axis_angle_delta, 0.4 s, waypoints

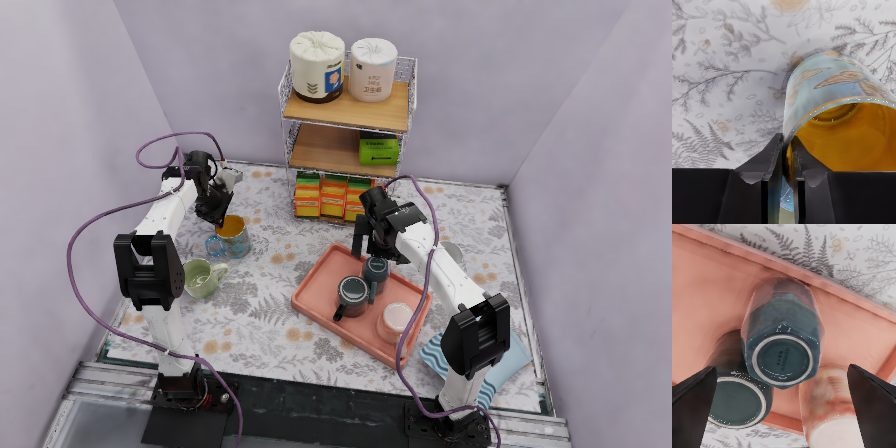R 349 -112 161, 39 -1 -92, -4 -100 -1, 90. L 436 343 107, 32 -11 -94, -32 -95 0, 6. Camera -115 -27 968, 56 4 -83, 10 -99 3

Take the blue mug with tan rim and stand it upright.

right position: -0.9 -0.5 0.0; rotation: -0.48 0.88 0.00 2.0
left position: 0.4 -0.1 -0.5; rotation: -0.52 -0.74 0.43 1.2; gripper: 0.0
